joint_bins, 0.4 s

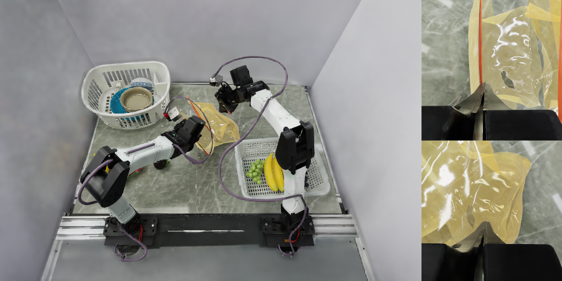R joints 23 119 109 -43 -24 -27, 454 -50 175, 35 60 -72, 86 -52 -2, 0. L joints -42 94 61 -15 -35 -67, 359 72 126, 79 5 -61, 40 -80 45, 2. Camera -174 12 962, 51 -2 -86, -1 -100 1

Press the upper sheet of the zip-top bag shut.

133 128 127 128 134 131 0 128 128 128 128 128 127 0
